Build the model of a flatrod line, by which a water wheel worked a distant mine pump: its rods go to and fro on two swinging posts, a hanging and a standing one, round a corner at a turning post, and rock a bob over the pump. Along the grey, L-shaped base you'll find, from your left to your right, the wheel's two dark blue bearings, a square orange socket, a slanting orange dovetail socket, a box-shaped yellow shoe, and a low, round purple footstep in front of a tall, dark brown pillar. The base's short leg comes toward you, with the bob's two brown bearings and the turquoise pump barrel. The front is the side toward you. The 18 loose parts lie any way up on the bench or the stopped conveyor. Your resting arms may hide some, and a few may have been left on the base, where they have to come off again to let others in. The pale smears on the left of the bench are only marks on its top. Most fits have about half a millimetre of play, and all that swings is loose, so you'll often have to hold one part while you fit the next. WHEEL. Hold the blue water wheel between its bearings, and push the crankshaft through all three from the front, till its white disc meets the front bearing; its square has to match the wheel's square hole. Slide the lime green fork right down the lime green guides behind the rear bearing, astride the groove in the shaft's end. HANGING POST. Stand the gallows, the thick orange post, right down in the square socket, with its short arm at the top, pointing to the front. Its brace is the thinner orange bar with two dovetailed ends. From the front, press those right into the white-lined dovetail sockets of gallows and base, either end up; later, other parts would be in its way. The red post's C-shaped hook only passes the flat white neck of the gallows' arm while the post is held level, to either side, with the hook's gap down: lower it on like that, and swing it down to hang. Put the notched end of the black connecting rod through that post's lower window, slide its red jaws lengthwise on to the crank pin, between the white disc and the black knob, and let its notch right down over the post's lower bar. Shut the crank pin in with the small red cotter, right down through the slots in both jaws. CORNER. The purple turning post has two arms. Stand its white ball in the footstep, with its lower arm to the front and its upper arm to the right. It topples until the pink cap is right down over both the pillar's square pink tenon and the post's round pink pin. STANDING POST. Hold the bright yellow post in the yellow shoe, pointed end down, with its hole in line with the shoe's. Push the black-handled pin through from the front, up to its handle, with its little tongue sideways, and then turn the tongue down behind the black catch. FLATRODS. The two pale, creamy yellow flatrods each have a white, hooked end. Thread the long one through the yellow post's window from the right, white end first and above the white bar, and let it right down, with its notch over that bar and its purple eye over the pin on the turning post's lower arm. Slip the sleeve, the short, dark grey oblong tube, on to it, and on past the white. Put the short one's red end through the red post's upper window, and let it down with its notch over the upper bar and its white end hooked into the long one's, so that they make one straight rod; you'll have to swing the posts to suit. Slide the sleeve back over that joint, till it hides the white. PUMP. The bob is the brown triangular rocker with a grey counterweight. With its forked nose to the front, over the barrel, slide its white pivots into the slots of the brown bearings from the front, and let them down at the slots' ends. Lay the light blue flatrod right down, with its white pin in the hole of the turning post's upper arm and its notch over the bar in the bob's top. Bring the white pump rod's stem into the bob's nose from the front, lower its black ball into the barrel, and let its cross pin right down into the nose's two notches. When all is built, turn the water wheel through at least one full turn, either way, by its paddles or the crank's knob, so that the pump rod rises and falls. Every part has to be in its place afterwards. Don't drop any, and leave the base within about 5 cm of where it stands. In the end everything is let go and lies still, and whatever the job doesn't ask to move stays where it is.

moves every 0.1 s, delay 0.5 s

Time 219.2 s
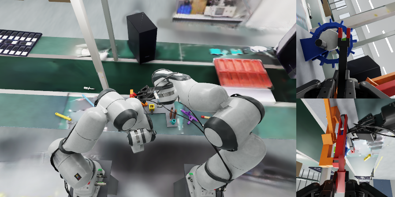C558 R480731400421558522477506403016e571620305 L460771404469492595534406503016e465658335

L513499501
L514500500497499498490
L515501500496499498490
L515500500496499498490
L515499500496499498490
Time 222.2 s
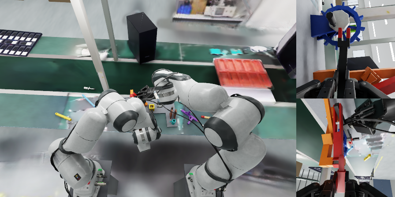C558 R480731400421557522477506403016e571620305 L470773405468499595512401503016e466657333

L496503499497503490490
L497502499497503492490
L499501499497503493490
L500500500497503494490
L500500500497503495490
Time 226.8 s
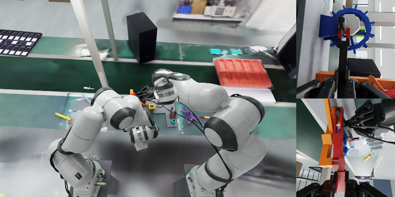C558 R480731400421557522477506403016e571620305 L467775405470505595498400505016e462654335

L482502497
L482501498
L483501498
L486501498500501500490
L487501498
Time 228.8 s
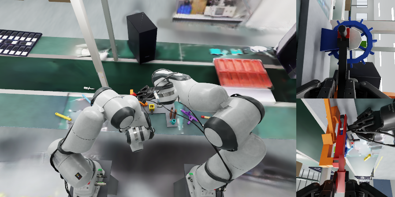C558 R480731400421557522477506403016e571620305 L459776405469504595499400504016e462655336

L503500499
L502500499
hold
hold
hold
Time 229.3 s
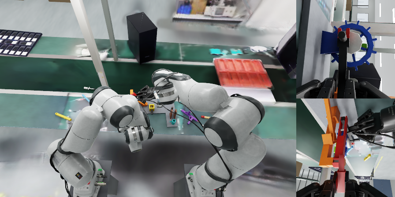C558 R480731400421557522477506403016e571620305 L458776404469505595497400504016e461654336

hold
L500500500500500501522
L500500500500500501522
L500500500500500501522
L500500500500500501514
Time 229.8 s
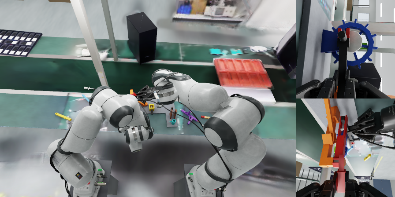C558 R480731400421557522477506403016e571620305 L458776404470506595497400505016e461654336

hold
hold
hold
hold
hold
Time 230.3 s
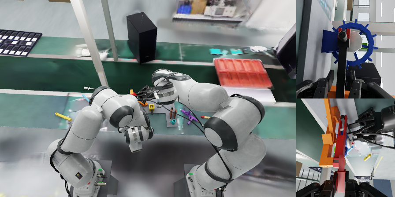C558 R480731400421557522477506403016e571620305 L458776404470506595497400505036e461654336

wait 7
R502498497501495502490 L501499498
R505496493501490504490 L502499495
R509496483501477507490 L504499489
R515498474501467509490 L505498483
R519503467499460510490 L508495471
R519506464497456510490 L510492462
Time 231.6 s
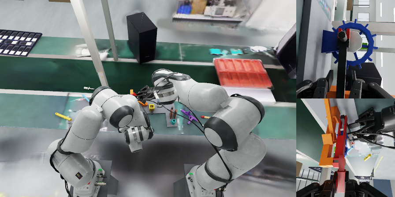C558 R480731400421557522477506403016e571621306 L458776404470506595497400505038e461654336

R513507465494457509490 L509480457500498501500
R506508468492459507490 L507469457500495500500
R500507475493468505490 L505453453497484498500
R498506481494476503490 L504440450494473496500
R499503488496485501490 L506433452491466493500
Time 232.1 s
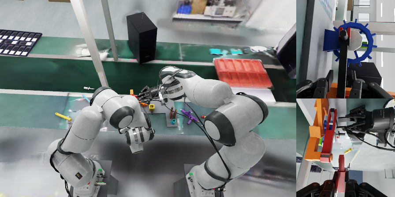C558 R483729392413549494510505401016e574622310 L460776401469506595497400506038e461653334

R502500491498491500490 L509434457488462489500
R504497492499494500490 L509442465486461483500
R506496491499495499490 L507451472485461479500
R506496491499496499490 L505459478485462475500
R506497491499496499490 L505464480485463473500
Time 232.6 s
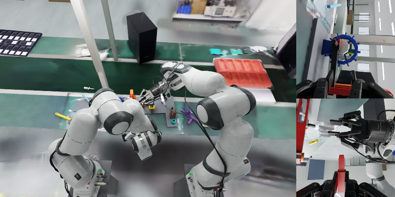C558 R485731383420539455549500413016e573630324 L462765383452509587495400508038e460645326

R505497493 L508467482486466470500
R504497495 L510468484488468468500
R503497498 L512469486491470465500
R502498499 L513469489493471464500
R501498499 L513469493495473462500
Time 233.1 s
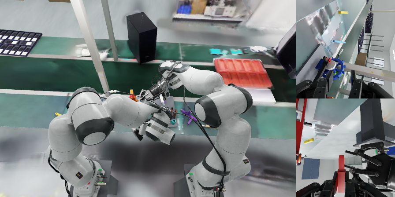C558 R484732382421539452552500415016e572631327 L466743371423531555472405514038e448628313

R500498499 L513470495497475461500
L512472499500476460500
L510476499503477460500
L509479502506478460500
L508482503508479460500
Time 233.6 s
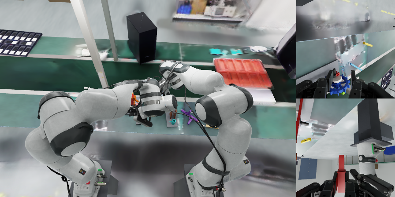C558 R485731381423539449555500416016e572631327 L469729365431572512428431504038e431618300

L509485507510479460500
L509487511511479460500
L508493515512480463500
L508497518512481466500
L508502513509485475500
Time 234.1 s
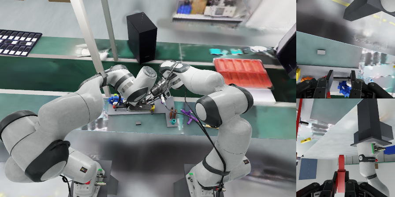C558 R485731381423539449555499416016e573631327 L475718367476597499406476477038e417615281

L508504509506489482500
L508503503502494489500
L508501500500497493500
L507499498499498495500
L506499497499499496500
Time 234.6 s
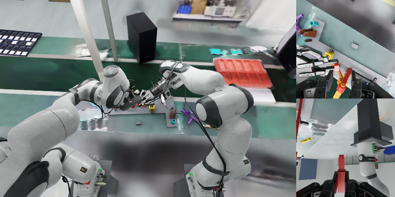C558 R485731381423539449555499416016e573631327 L479713376522596516415527455038e406618266

L506500496498499497500
L505500496498499497500
L504500497
L502500498
hold
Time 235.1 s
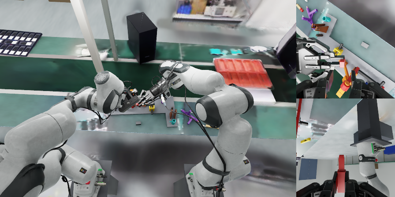C558 R485731380423539449555499416016e573631327 L479714378531592522421538452038e403618264

hold
hold
hold
L503506501499500501500
L505512503
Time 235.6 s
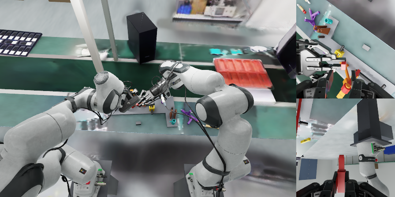C558 R485731380423539449555499416016e573631327 L480714377533592521422539451038e403618264

L509523505
L513533508
L513535510
L513533510498500502500
L510523510498500502500
L508515508
L508507507
L508503506
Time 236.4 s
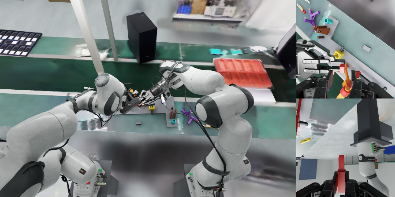C558 R485731380423539449555499416016e573631326 L481717377534592522423540450038e403618266

L508503506
L507503506
L507503505
L505504505
L503503504499500500462
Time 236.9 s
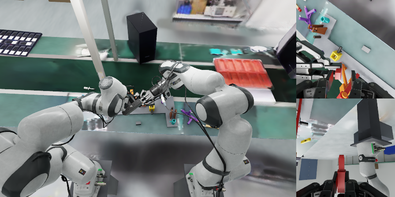C558 R485731380423539449554499416016e573631326 L483724378532592521423539450038e406616272

L501502502499500500462
L499500501500500500462
L498499500500500500478
L498498500500500500488
L497498500500500500488
L497498500500500500488
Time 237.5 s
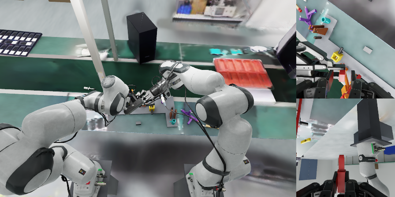C558 R485731380423539449554499416016e573631326 L485725379532593520422538450037e408616274

L497498500
L497498500
L497498500
L498498500
L498498499
L498498499
L498498499
L498498499
L498498500
L498498500
L499498500
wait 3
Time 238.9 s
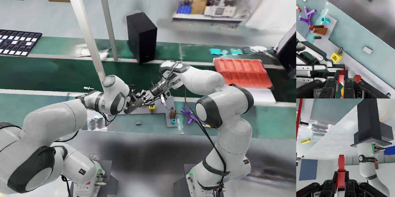C558 R485731381423539450554499416016e572631326 L485726380532593519422537449012e409615275

R501501500500500501514
R501501500500500500514
R501501500500500500514
R501501500500500500507
L501502498
R500499503 L501504497
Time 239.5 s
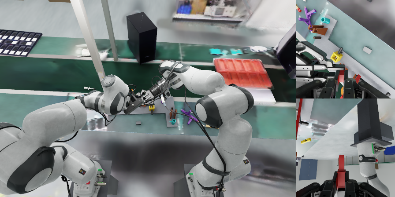C558 R485731381423539450554499416016e572631326 L485725380532593519422537449012e408616275

R500499503 L501504497
R500499503 L501504497
R500499503 L501504497
R500499503 L501504497
R500499503 L502504498
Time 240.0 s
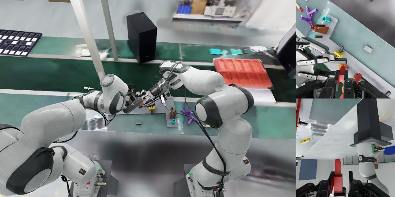C558 R485731380423539449555499416030e572631326 L484724380533592520423538449012e408616274

R500499503 L502503498
R500499502 L502502499
hold
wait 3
R502499501
R504498503
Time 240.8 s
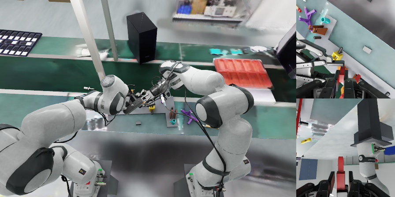C558 R485731380423539450554499416030e573631326 L484725379532593519422538450012e408616274

R507497505
R510495505
R517492508
R523489510
R524489510
R523490508 L500499502
R516494503 L500499502
R509498499 L500499502
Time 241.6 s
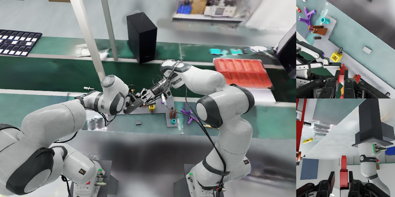C558 R487730383422539451553500415030e573631327 L484725379532593519422537450012e408616274

R505500496498498498500
R504500495498498498500
R504501495498498498500
R504501495498498498500
R503501497
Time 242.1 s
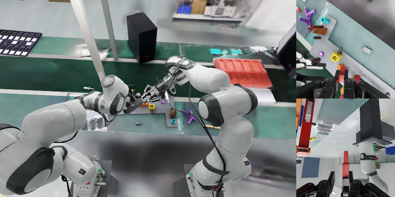C558 R493727387421538452553501415030e576631327 L484725379532593519422537449012e408616275

R502500498
hold
hold
hold
hold
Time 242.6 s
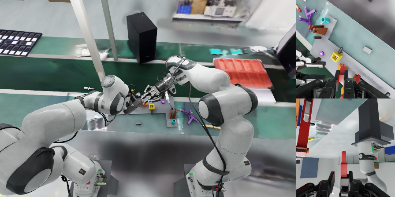C558 R494727386422538450554501416030e576631327 L484725379532593519422538449012e408616275

hold
hold
hold
hold
hold
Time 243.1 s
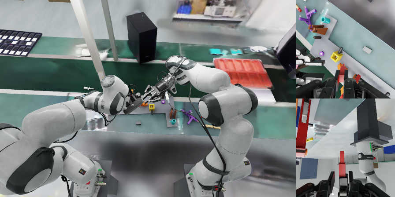C558 R494727386423538450554499416030e576631327 L484725380532593519422538449012e408616275

R507500502505500502506 L492499503498495501490
R514500504510500504506 L485498505496490502490
R532503505523500508505 L465506515491479504490
R547505505535500511500 L447513523487469505490
R560510501543500511500 L433525531484462507490
R566512497547500510500 L428535536483458508490
R567515493549499507500 L430546537483456508490
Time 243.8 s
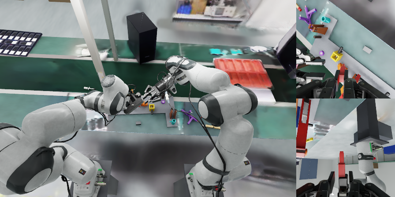C558 R495727386423539450554500416033e576631327 L484725380532593520424537447012e408616275

R565517491550498505500 L433553538483456509490
R563519490550496502500 L442557534485459508490
R561520490549495500500 L449558532486462508490
R560522491549494496500 L466547524489471506490
R560523492548493494500 L478536517493479504490
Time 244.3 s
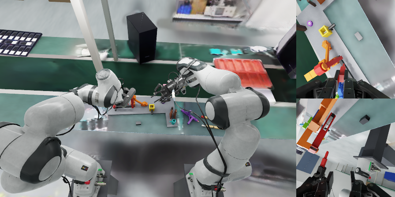C558 R513730391418547466554542427035e581626320 L462732389518597516452523415012e412615280

R560525492547490490500 L491519510496488502490
R561526493546488487500 L496506504498494500490
R561527493544486484500 L498497501
R560528493543485481500 L498494499
R559530493540483478500 L498494497
